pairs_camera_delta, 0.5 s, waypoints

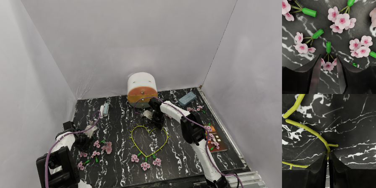R 134 244 979, -13 73 67, 28 -62 73, 5. L -349 337 862, 21 39 90, 81 44 -38, 29. Camera 892, -3 -70 -72

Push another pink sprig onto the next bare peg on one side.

R: position x=+0 y=+0 z=+0 grip=-5 | L: position x=-2 y=+17 z=+19 rotation rx=-3.3 ry=+0.9 rz=-0.7 grip=+1
